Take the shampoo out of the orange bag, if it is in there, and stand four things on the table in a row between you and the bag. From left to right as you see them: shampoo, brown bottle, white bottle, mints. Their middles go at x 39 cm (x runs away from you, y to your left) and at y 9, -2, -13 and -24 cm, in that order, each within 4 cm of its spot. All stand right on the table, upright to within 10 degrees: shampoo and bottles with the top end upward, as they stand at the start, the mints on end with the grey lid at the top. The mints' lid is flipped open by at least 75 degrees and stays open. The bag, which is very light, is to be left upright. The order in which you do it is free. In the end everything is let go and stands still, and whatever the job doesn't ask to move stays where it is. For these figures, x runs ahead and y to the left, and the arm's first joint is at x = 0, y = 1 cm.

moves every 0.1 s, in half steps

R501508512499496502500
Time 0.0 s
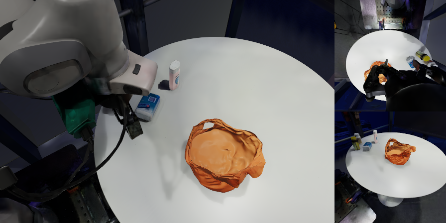C558 R477634331505600501446501584087e373557266

R503518524495492504500
R507538554490484509500
R514556583487474512500
R523574614482464516500
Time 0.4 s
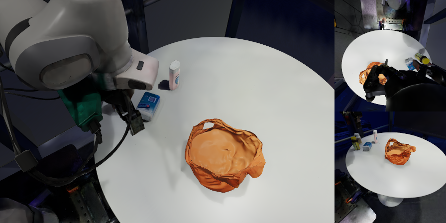C558 R476640336501600497441503581087e379555270

R531586635478458519500
R538594645475456522500
R541598650476454524500
R546600651474454524500
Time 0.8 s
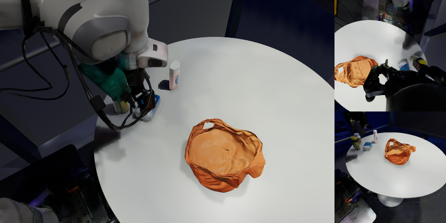C558 R478653355493599486426504567087e398553285

R547600649474452524500
R544594637473456522500
R539588626473458522500
R534574605476464519500
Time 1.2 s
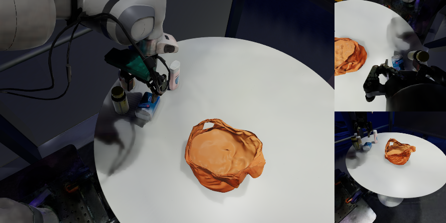C558 R481669374488596473413503550087e419558305

R531562585480468516500
R527542557485476513500
R523526535488482510500
R518506520493488506500
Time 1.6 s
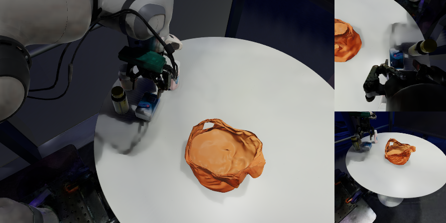C558 R483678383485593466409500540087e428566317

R513494511495490504500
R509486504496492501500
R507484502496494501500
R504486501496494501500
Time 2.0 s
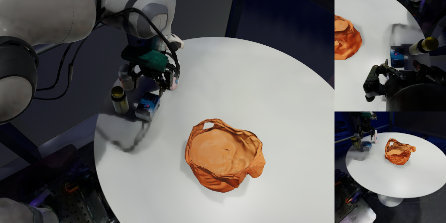C558 R484678383485592465408499539087e430568318

R504488499496494501500
R504492501
R502496501
hold
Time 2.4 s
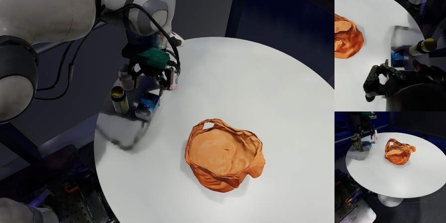C558 R485676383485592464407500537087e430568318

hold
hold
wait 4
R501518498502498499500
R503534497502496499500
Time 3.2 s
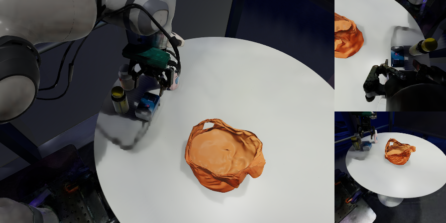C558 R485677384485592463407499536087e430569319

R502562491
R501586487
R498584486
R497570484
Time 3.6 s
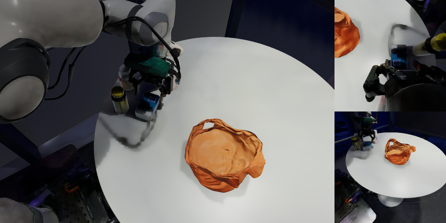C558 R484687383485591462406499535087e432571321

R501542487
R504520491
R504506493
R505502494
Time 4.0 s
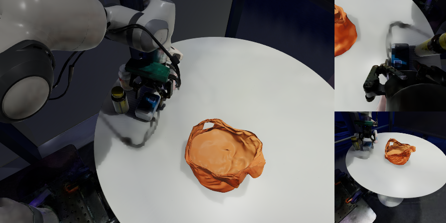C558 R485690382485592463406499534087e433572321

R502502493
R498500492
R496496493
R496496495
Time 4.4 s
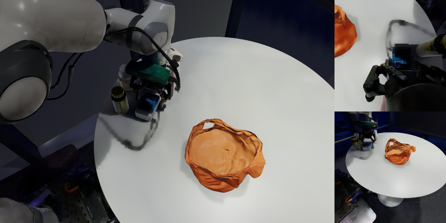C558 R485691381486592464406499535087e433571321

R498496499
hold
hold
hold
